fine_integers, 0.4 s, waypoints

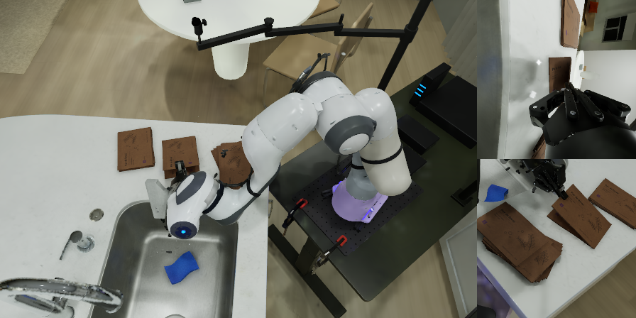R 475 -406 53, -38 -78 -49, -21 -44 87, 5. Camera 681 196 1039, -33 -44 -84, -81 59 1
47530,-40569,5270,20438,-4612,-2781,473

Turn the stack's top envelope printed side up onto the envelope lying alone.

47664,-40641,2454,20540,-4659,-2793,1
